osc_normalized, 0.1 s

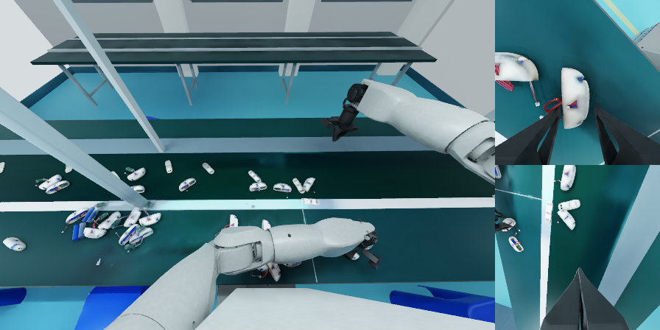R 687 -353 260, -19 8 -98, 96 20 -17, 0. L 265 -358 25, -7 -16 -98, -66 75 -8, 55. Base. Head 0 54. Camera 160 59 791, 58 0 -81, 0 -100 0

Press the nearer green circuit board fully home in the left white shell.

[0.000, 0.000, 0.000, 0.000, 0.000, 0.000, 1.00, -0.001, -0.001, 0.002, 0.000, 0.000, 0.000, -0.25, 0.000, 0.000, 0.000, 0.000, 0.000]
